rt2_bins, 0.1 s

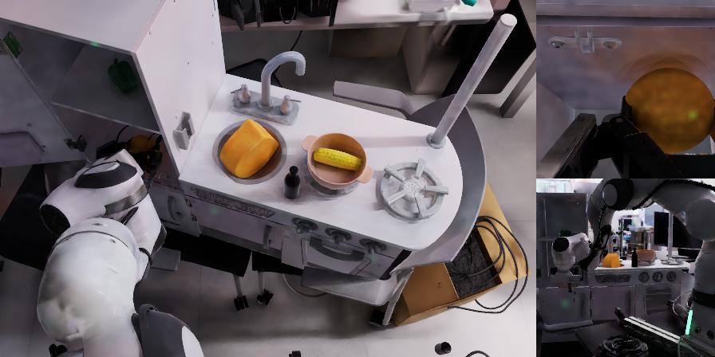R 829 234 -51, 79 -21 -58, 27 96 1, 59. Camera 267 -62 904, 45 1 -89, 1 -100 0

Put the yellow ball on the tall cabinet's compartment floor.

0 128 128 128 128 128 128 204
